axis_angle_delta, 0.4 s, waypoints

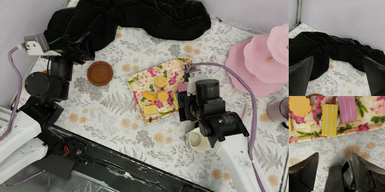R 302 -113 101, 37 26 -89, 56 -83 -1, 58. L 351 299 258, 96 26 10, 20 -90 39, 86. Camera 153 2 765, 19 8 -98, 36 -93 0

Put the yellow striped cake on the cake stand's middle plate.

right position: 0.1 0.6 0.2; rotation: -0.23 -0.23 0.94 2.1; gripper: 5.7
